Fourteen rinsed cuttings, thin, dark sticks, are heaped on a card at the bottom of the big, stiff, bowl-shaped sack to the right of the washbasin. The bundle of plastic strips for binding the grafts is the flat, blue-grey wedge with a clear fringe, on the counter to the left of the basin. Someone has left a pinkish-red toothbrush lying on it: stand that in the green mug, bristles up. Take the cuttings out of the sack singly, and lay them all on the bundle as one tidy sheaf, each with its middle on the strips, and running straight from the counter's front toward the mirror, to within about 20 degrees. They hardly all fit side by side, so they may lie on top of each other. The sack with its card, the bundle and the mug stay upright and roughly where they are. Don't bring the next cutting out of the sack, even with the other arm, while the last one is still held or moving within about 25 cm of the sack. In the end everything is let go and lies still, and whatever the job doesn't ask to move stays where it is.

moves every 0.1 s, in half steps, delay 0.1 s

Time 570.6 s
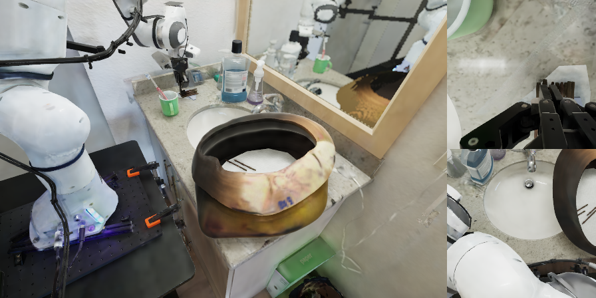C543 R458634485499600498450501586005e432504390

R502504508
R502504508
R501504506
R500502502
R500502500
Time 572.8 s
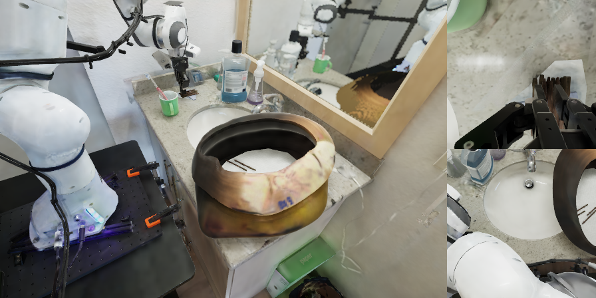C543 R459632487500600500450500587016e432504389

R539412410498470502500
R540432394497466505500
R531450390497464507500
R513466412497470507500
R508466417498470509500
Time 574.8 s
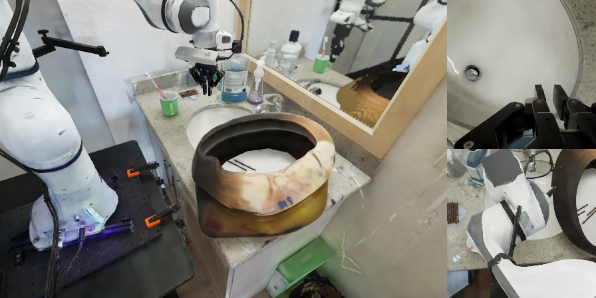C543 R491607437502600498406503535016e424485355

R514464428504470507500
R515464425504468507500
R517464425504468507500
R521464420504466507500
R522464418504462507500
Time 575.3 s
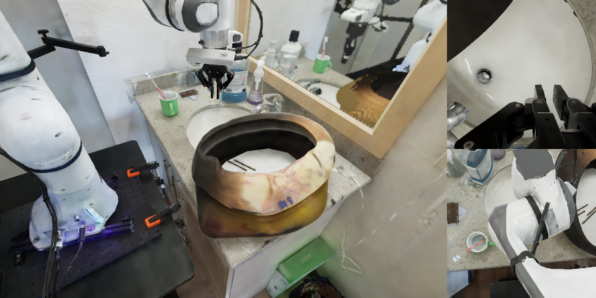C543 R499602423502600498402503518016e421484349

R514468430503466505500
R516468429503464505500
R517468425503462505500
R517470431503464505500
R522472426503462505500
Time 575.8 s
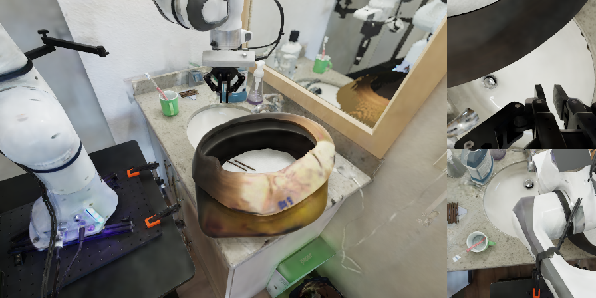C543 R506598410502600498400502498016e419483344

R525474421503458504500
R521478431503462504500
R524480426503458504500
R525480421501454504500
R521482431500458502500
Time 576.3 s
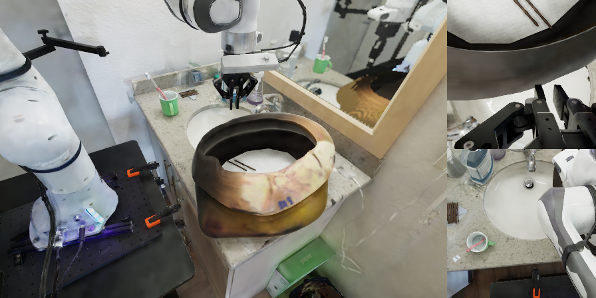C543 R513596397501600499403501477016e418483341

R526488427500458502500
R530494425500454502500
R526496436500460502500
R526514438500464502500
R526528446500468502500
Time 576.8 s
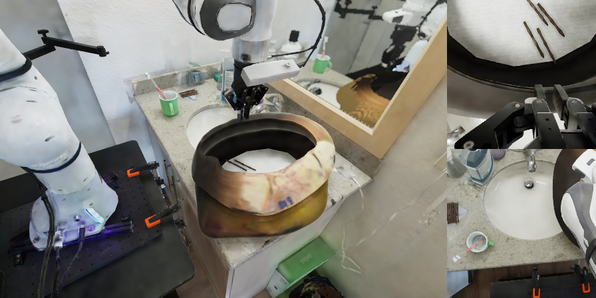C543 R519596383501600499410500455016e419483339

R527540452502472502500
R522534467502478500500
R516534478502484500500
R512532487502488500500
R510530490502490500500
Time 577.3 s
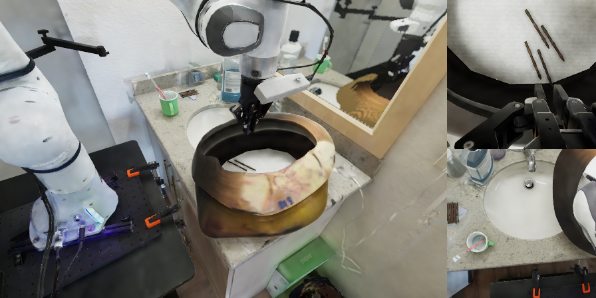C543 R523602375500600498416499446016e422483340

R510528488504492501500
R510524488504492501500
R508520490504492501500
R507518494504494499500
R507518496506494499500
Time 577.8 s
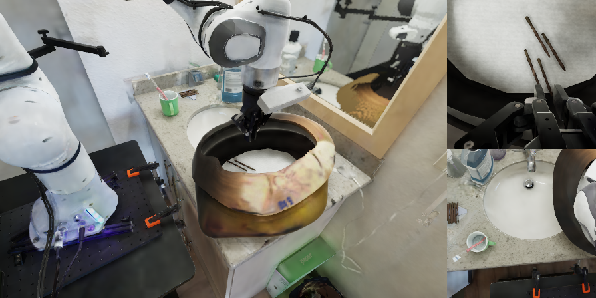C543 R525607373500600497417498444016e425484341

R505518497506494501500
R504512497506494501500
R504508499506494501500
R503502504506496501500
R501500506506496501500
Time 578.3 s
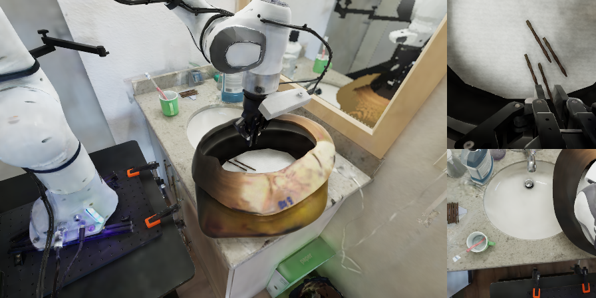C543 R525609372500600497418498443016e427484342

R501500506506496501500
R501500506506496501500
R501500504506496501500
hold
hold
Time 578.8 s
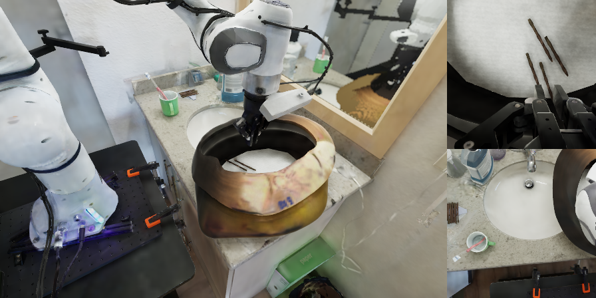C543 R526609372500600499419499442016e427484342

hold
R499500504
R499500504
hold
hold
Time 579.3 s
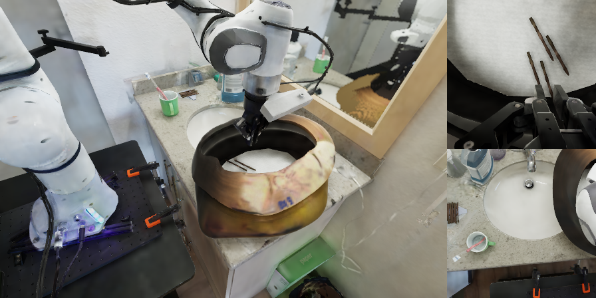C543 R526609372500600500419500441016e427484342

hold
hold
R507526496500484500500
R517552494500468500500
R525578491500454500506
R530592488498448500506
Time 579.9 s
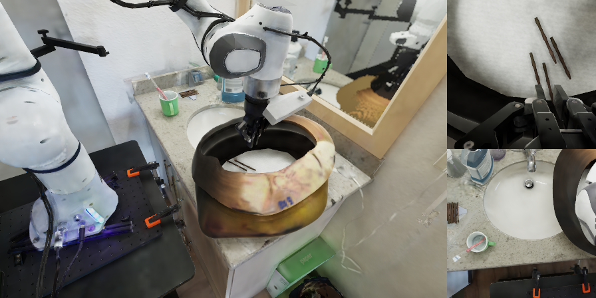C543 R526612372500600501425501434017e429485343

R529594490498456500505
R525586493498468500500
R522570498498478500500
R521552502498484500500
R519540504498488500500
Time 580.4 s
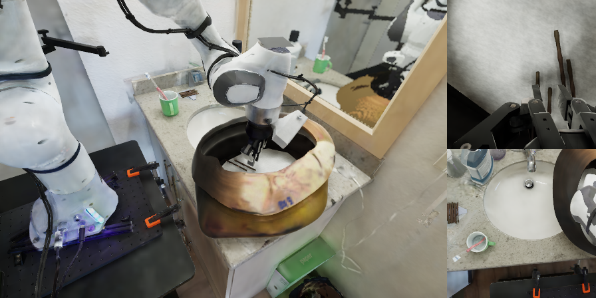C543 R529629370500600500442500419023e440489350

R517530505500492500500
R515524505
R513520503
R513516503
R511514506
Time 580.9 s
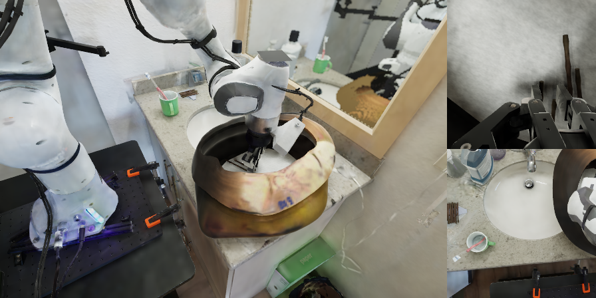C543 R530635370500600500445500417023e445492352

R511514506
R511512506
R511512504
R511508504
R511504504
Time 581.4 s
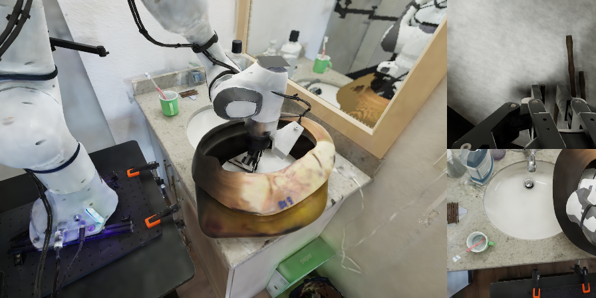C543 R530638370500600500445500417023e446493353

R511502504
R511502504
R511502504
R507502503
R502502502
hold
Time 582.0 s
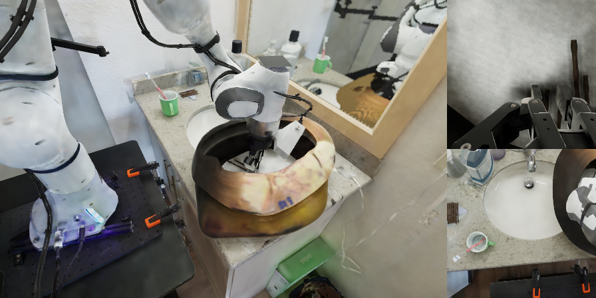C543 R531638370501600500445501416023e447493353

hold
hold
R498502500498502502478
R498502500498502502478
R496502499498500502481
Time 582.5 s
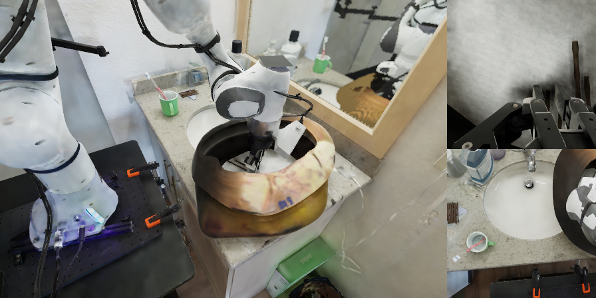C543 R532638370501600500445501416015e447493354

R496502499498500502491
R494502499
R494502499
R494502499
R494502499
R494502499
R494502499
R494502499
R494482499
R494460499
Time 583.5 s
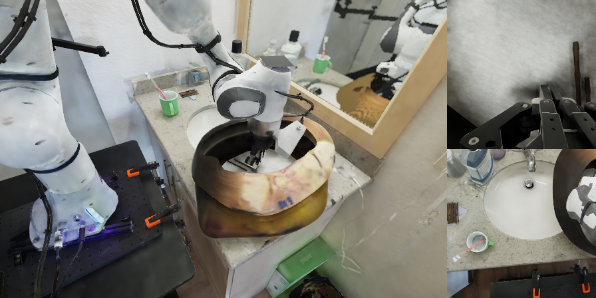C543 R532638370500600500445500416004e447493353

R493430497500504500497
R493398497500506498497
R482382489500520498497
R468378482497532496497
R456386476497542496497
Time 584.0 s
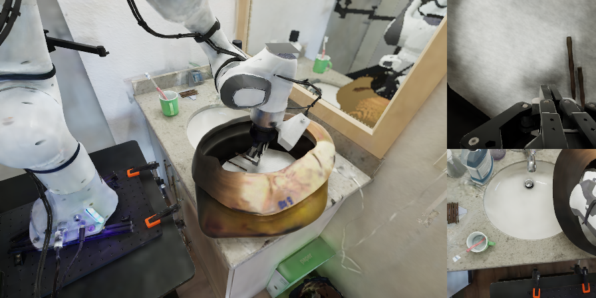C543 R532629371498600501442499419004e443491351

R448396474497546496497
R441406473499546496497
R441412473499544496497
R450436477499530496497
R462456483499518496497
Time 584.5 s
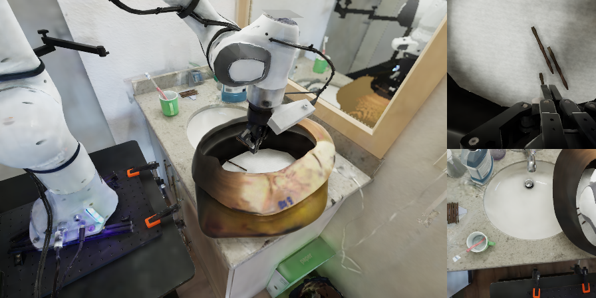C543 R527613368498600500423499437004e431485344

R471474486497510496497
R477484486497506496497
R481486488497504496497
R483486489497504496497
R486484491
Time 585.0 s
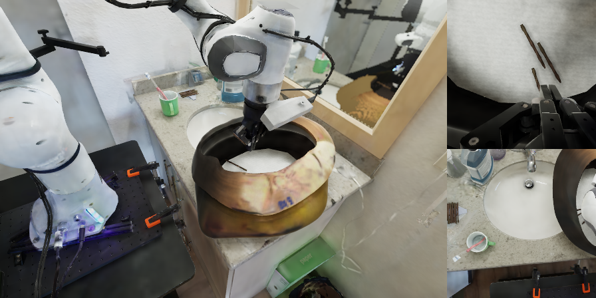C543 R524611367498600500420499441004e427484341

R489486496
R493490497
R496496501
hold
R502504500
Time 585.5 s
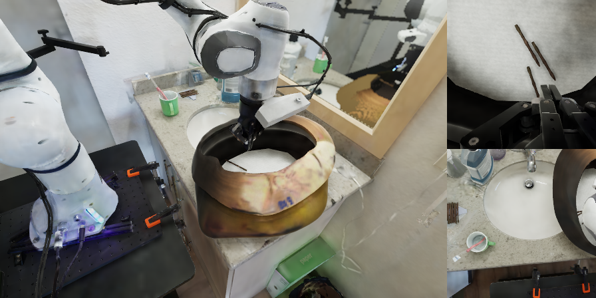C543 R522609366500600500419500442004e423483339

R504504499
R506504499
R506504501
R506504501
R506504501
R506504501
R506504501
R506502501
R506500501
R508498500
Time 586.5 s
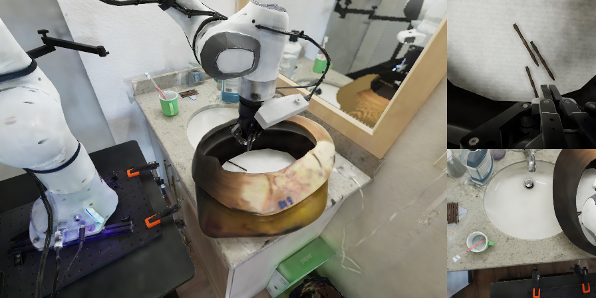C543 R522609366499600500419499442004e423484339

R506498501
R504498501
hold
hold
hold
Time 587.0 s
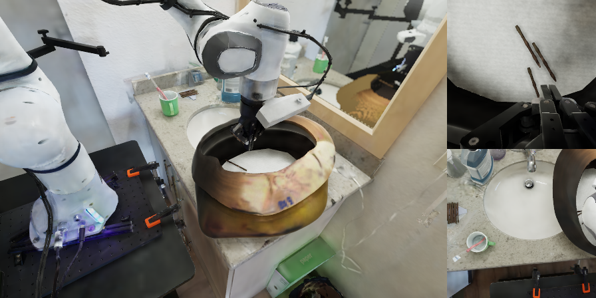C543 R523609366500600500419500442004e424484339

hold
R506464489500510500497
R512428477500520500497
R508400480500532500497
R499384484500538500497
R473410516500540500497
R454442546500538500497
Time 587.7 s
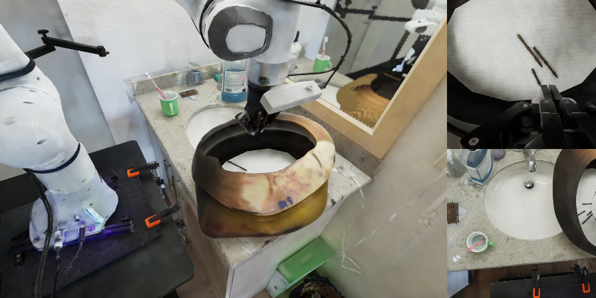C543 R526597365500600500411500454004e421483337

R443472563500534502497
R438490574498532502497
R432498577498532502497
R437500564500526502497
R436500564500526502497
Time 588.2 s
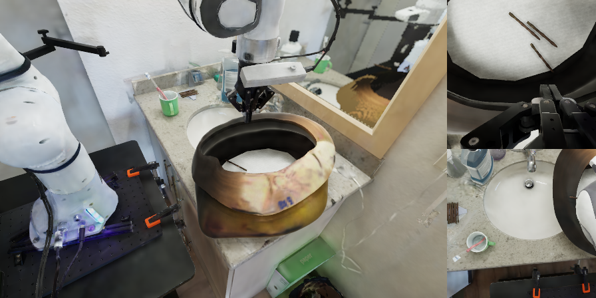C543 R520593378501600499404500474004e416483337

R434498567500530502497
R439498559502526502497
R436500564502528502497
R434502568502530502497
R439504559504528501497
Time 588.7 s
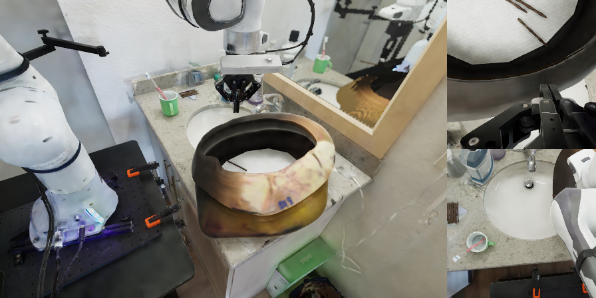C543 R513593391501600498401500489004e415482338

R438506566504528501497
R437510570504530501497
R443510563506526501497
R445514568506528501497
R445518572506530501497
